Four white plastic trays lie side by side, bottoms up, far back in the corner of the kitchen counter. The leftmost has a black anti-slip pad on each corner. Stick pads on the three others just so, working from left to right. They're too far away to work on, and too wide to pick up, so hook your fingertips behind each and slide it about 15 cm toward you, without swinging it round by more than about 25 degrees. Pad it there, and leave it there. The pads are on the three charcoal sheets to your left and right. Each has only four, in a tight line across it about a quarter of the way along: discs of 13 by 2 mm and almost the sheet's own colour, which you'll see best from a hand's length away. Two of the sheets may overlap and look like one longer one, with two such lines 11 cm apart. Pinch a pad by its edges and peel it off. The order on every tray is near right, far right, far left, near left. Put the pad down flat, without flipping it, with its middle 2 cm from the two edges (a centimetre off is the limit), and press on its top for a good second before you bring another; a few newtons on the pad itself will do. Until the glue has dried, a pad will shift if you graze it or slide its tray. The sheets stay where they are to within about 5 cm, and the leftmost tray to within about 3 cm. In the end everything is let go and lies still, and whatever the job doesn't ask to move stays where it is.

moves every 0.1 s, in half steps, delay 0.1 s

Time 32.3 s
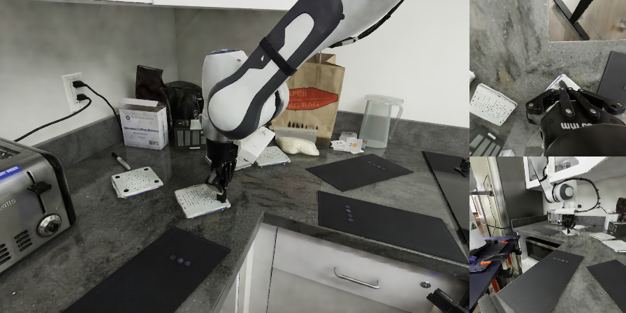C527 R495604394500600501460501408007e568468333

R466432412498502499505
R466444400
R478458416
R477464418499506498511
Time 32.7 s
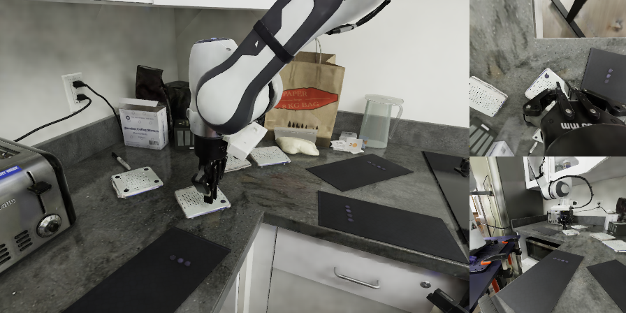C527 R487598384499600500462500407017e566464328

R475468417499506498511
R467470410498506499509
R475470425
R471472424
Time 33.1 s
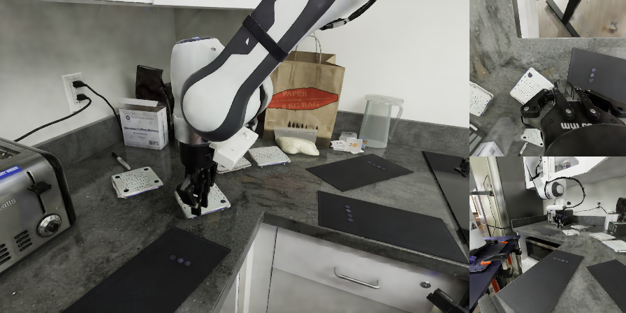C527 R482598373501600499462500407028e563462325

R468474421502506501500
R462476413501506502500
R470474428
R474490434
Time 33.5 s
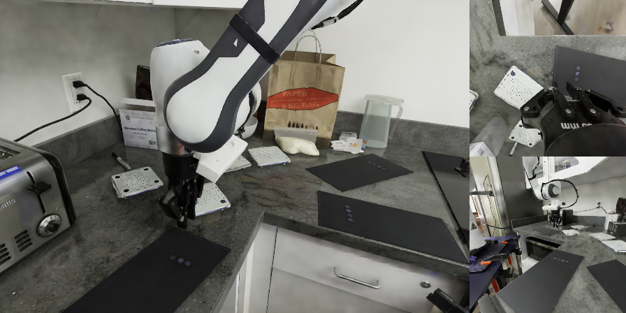C527 R476598362501600499462499408028e560461323

R481504446
R484514451
R483520459
R486516471
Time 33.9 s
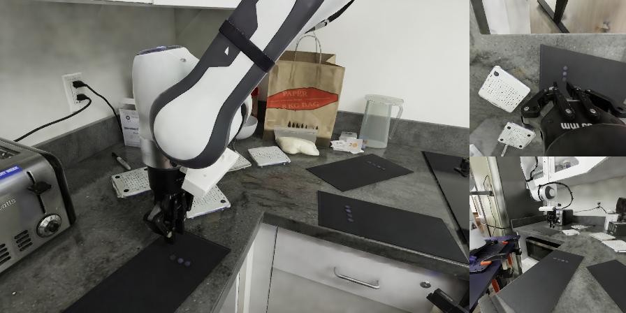C527 R473601354501600499461499408028e557461321

R491516483
R494516494
R498514499
R498512501
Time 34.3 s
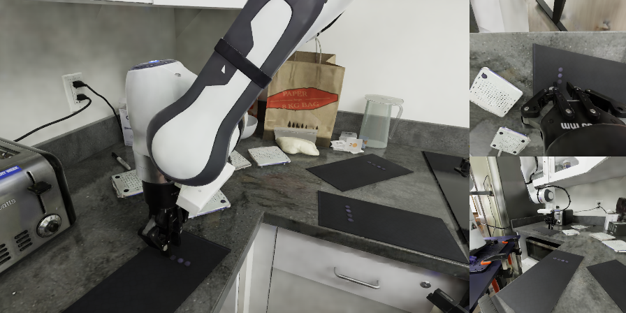C527 R472604352501600499461499408028e555462322

R496510501
R492508500
R491508501
R489504501
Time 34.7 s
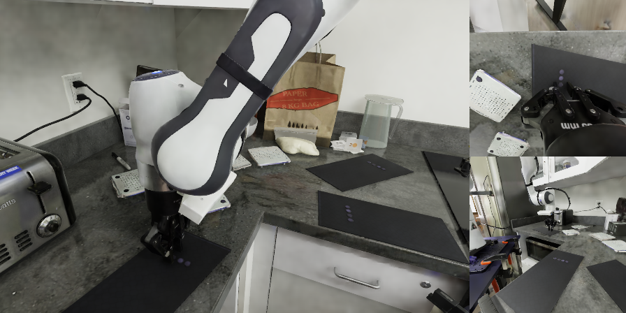C527 R473608352501600499461499408028e554464323

R491498503
R488492505
R489490507
R489490507
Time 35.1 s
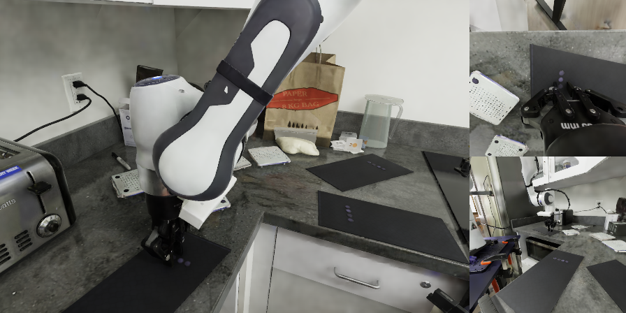C527 R473609351501600499461499408028e553465323

R489490507
R490490505
R493492502
R498494501
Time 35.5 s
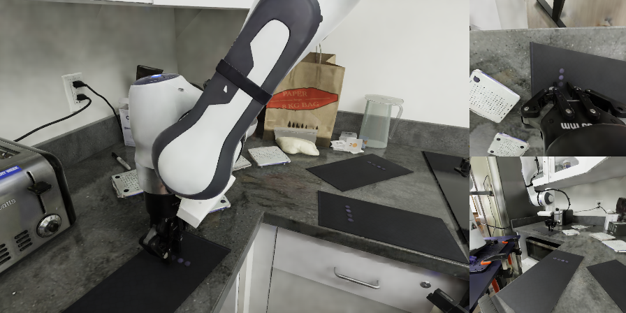C527 R471608352500600500460499408028e553465323

hold
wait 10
R503500497
R503500497
R503500497
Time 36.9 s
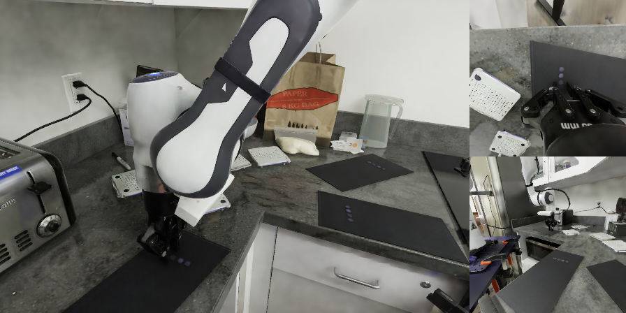C527 R471608352500600500460500408028e553464323

R507510498
R509518499
R509522499
R504524499
R496520499
R492516498
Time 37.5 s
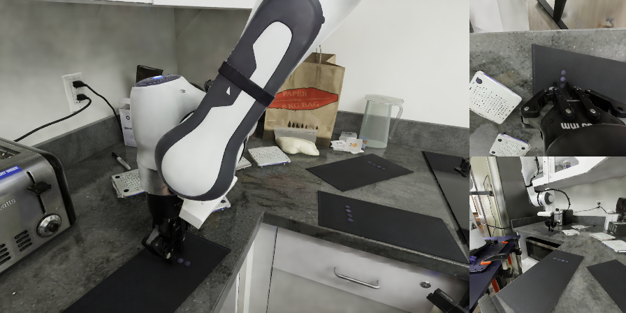C527 R473609353501600500460501408028e553465323

R490516497499500502472
R490516497499500502472
R492516498499500502475
R496516501499500502484
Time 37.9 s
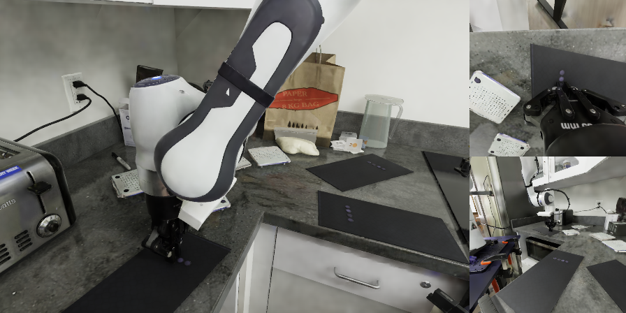C527 R472609352500600500460501408011e553465323

R496516501498500501489
R496516501498500501489
R496516501498500501489
R496516501
R496516501
R496516501
R496516501
R498510501495500503490
R498504501491500503490
R498500499483500507490
R499498498476500511490
R499496498469498513490
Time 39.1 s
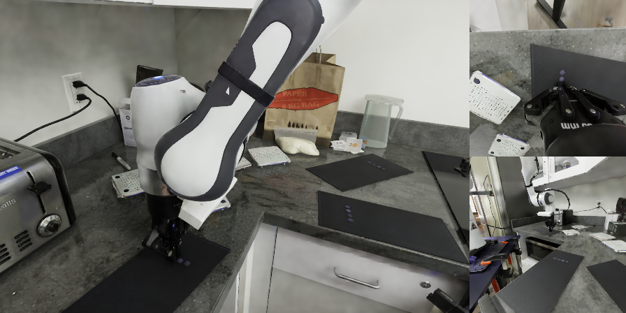C527 R473609352499600498460498408011e554465324

R499496498466498515490
R497494497466498515490
R497494497465498512490
R497486497470496510490
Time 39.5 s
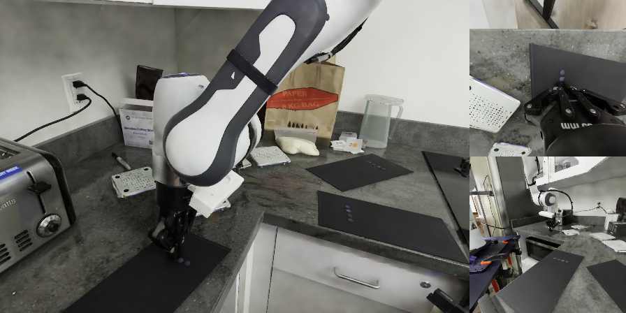C527 R473609352491598485460482410011e561468330

R495480496472496508490
R497446503482496503490
R498412512492496500490
R504406537499496498490
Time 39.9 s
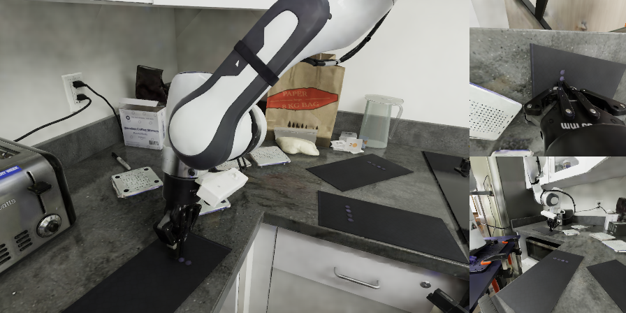C527 R473607353488597478460475412011e565469333

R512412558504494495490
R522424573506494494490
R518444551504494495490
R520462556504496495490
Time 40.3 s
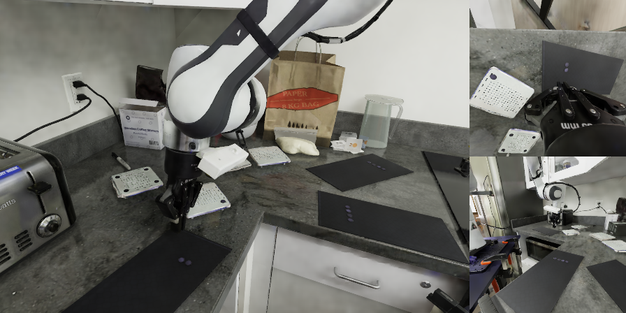C527 R474597364489598482460479411011e568466331

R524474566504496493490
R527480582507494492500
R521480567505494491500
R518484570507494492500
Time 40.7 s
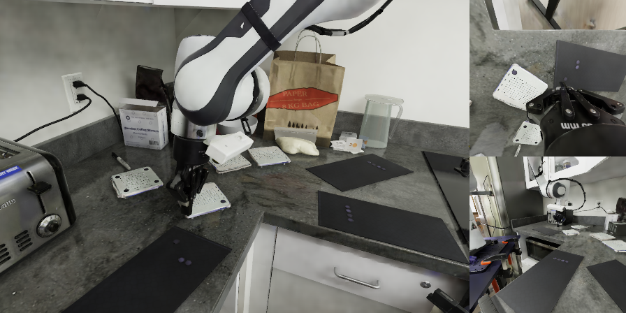C527 R478596372491598485459483411000e568466331

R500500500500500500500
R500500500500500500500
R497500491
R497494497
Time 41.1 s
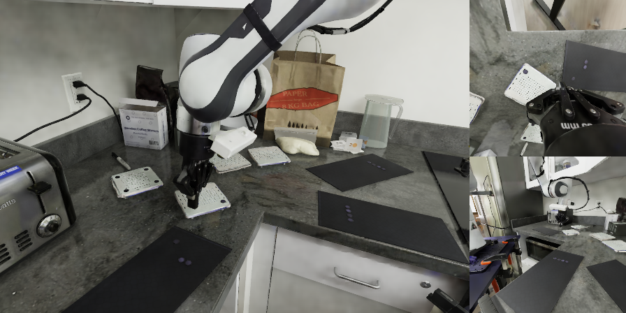C527 R480596376492599487458485410000e568466331

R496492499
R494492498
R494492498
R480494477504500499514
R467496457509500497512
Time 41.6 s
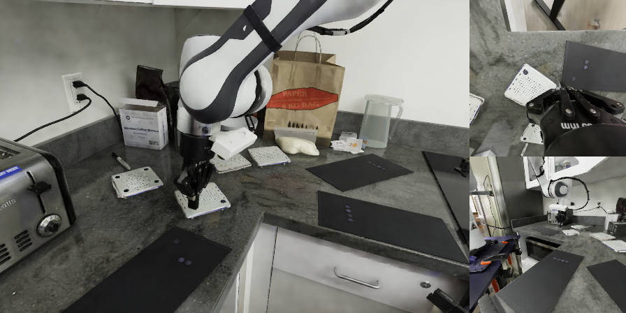C527 R479596376492599487458485410003e567466331

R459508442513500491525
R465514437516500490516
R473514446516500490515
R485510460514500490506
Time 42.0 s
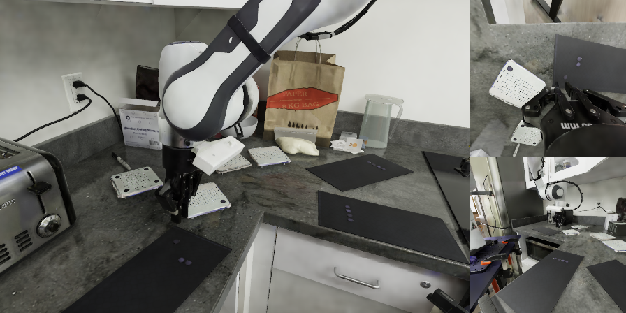C527 R472600367495600492458491410028e562466329

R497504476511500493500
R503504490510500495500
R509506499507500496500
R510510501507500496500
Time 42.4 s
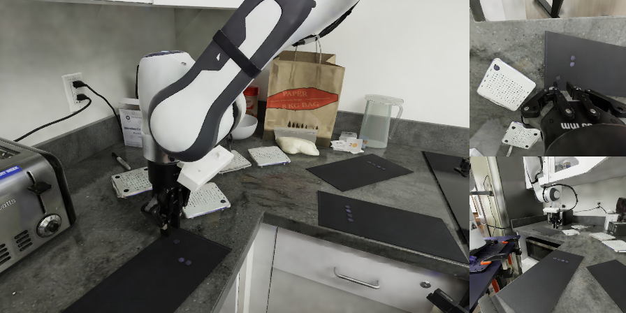C527 R470603364497600496458496410028e557466327

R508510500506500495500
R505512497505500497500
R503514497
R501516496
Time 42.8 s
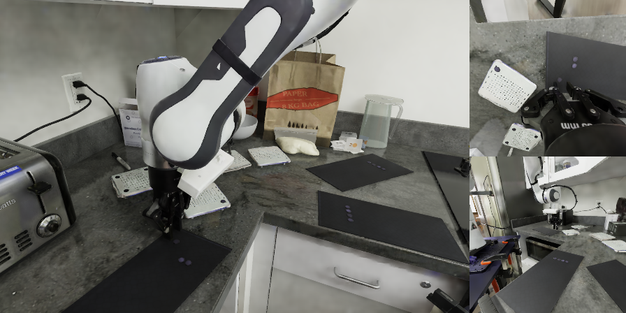C527 R470604364499600499458498409028e556467326

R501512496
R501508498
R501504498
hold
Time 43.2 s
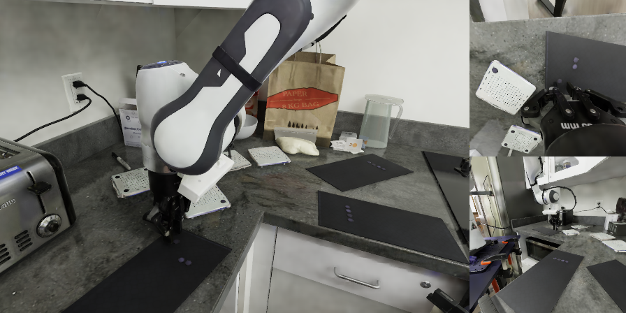C527 R470606363499600499458498409028e555467326

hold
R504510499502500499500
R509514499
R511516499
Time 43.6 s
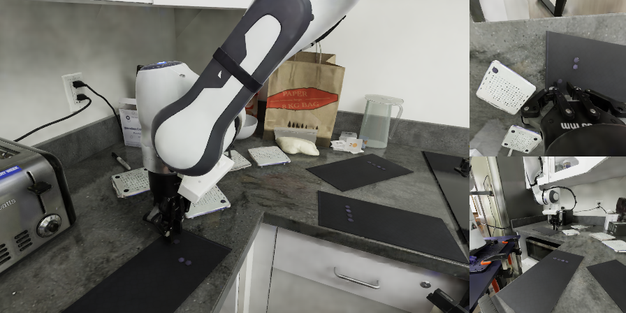C527 R471607363499600500458500409028e555467326

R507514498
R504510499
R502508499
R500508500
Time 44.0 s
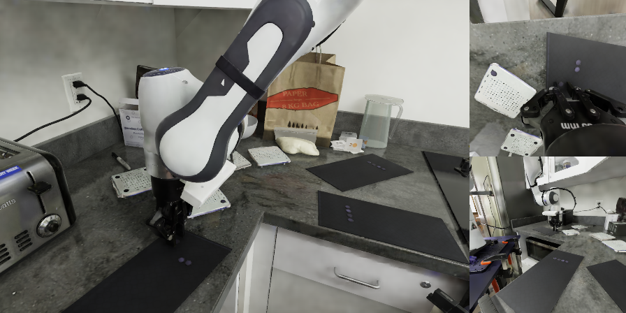C527 R472608363499600500457500409028e555468327

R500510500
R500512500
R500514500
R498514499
